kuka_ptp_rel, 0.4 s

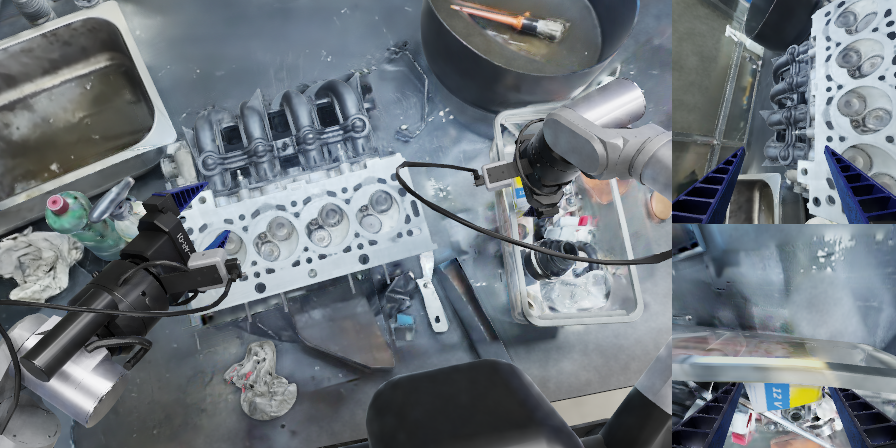R joints 65 -149 -57 -81 55 -61 20, 433 -332 76, 0 9 -100, 100 -3 0, 83. L joints -13 78 22 -133 90 54 141, 420 186 303, 66 -60 -46, -65 -14 -75, 80. Camera 140 71 1034, 30 -6 -95, -20 -98 0

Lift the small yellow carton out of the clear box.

R: PTP_REL {A1 0.08, A2 -0.16, A3 -0.01, A4 0.25, A5 -0.03, A6 -0.17, A7 -0.02}
R: GRIP(70.6)
L: PTP_REL {A1 0.05, A2 0.03, A3 0.31, A4 0.05, A5 0.14, A6 -0.08, A7 0.16}
L: GRIP(98.3)
